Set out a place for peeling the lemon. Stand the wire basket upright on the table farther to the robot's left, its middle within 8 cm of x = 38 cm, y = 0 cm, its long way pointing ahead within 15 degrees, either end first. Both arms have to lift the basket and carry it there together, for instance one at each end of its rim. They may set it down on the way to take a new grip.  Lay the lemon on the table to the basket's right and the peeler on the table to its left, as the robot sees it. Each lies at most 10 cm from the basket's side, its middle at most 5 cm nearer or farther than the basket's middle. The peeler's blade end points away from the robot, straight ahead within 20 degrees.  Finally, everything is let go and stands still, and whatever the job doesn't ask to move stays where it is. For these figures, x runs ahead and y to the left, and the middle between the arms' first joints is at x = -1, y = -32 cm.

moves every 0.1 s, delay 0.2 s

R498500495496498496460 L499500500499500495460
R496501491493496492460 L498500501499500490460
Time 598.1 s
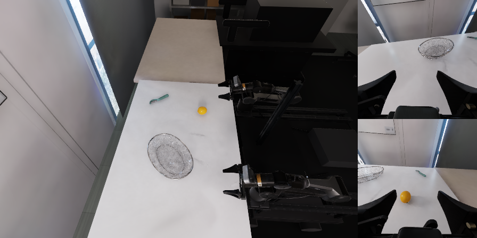C552 R565708473404525511511497599100 L552715326408538511517511598100

R492500484489495487460 L495498502498500484460
R489498480486494484479 L492495503498501481479
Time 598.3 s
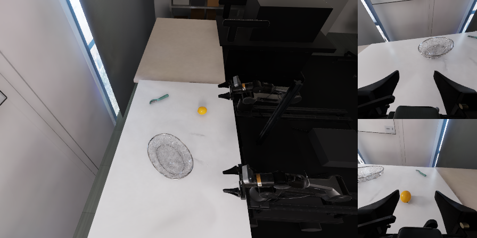C552 R565708472404528510510498599076 L552715326410541511517511598075

R486498476484495482492 L487494505499501478492
R484498473484495481500 L484494507500502477500
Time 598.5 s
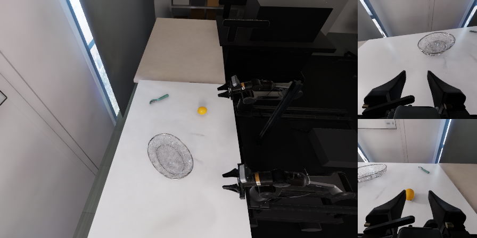C552 R564709470407536505507503600050 L552715326414550511518511598049

R480499470484497479500 L478494509501503477500
R477499468485499478500 L473495511502504477500
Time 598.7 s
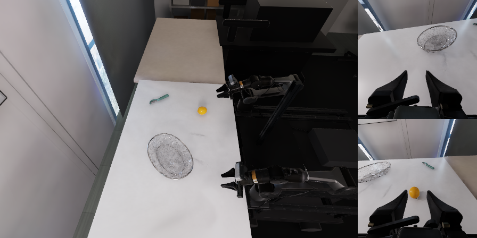C552 R562709466411545498504511599047 L550714327421561510520510597045

R472500463487502478500 L464497513504506477500
R469502461489503478500 L458498514505507477500
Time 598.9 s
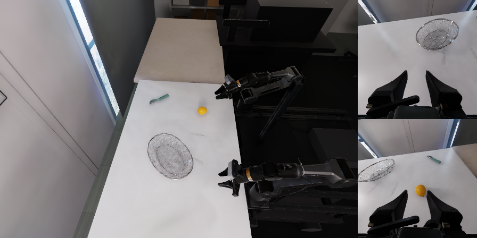C552 R558709460417556491503521598047 L546714328431571511523507597045

R464505456489506479500 L450501515507508479500
R462507452490507479500 L445503516509509481500
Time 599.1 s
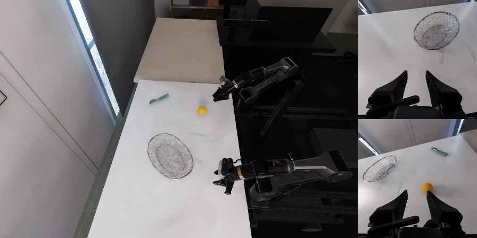C552 R554709454425565486507528596047 L540713329441580514526502596045

R461510447491510481500 L441506517510510484500
R461512447493511483500 L441508517511511486500
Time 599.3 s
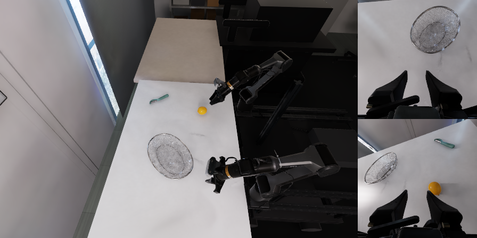C552 R548710447433573484513533594047 L532714332453586519530496595045

R462515447494513486500 L440510517511511490500
R463515447494513489500 L441512517512511492500
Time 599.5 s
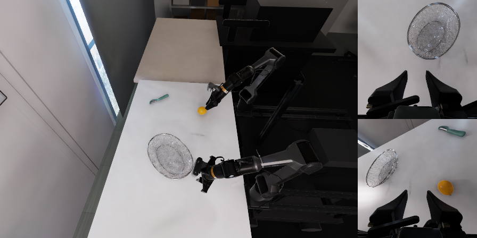C552 R541712438442580483522536591047 L522715334463589526535488593045

R464517447494514491500 L441512517512512495500
R463518447494515492500 L441512518513513497500
